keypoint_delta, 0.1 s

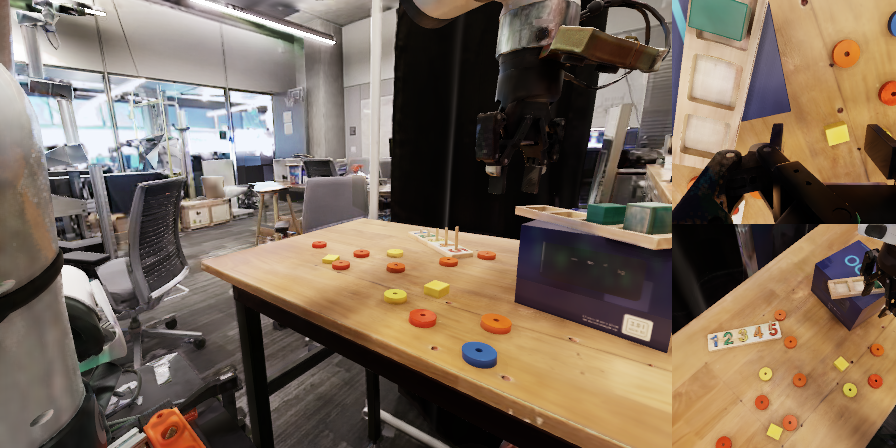R 244 58 458, -5 100 -1, -91 -5 -41, 59. Camera 232, -1 21 98, 100 3 0

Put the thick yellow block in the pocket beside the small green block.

R430546531506497511517503491
